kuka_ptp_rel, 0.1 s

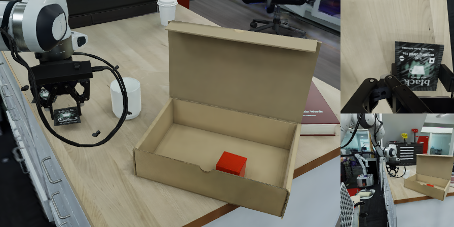R joints 25 31 14 -104 -9 135 -21, 508 400 34, -1 -1 -100, -90 43 1, 62. Camera 196 -361 590, 54 61 -58, 75 -66 0

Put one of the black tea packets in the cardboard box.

PTP_REL {A1 -0.74, A2 -1.04, A3 -0.04, A4 -1.10, A5 0.25, A6 0.19, A7 -0.53}
GRIP(22.8)
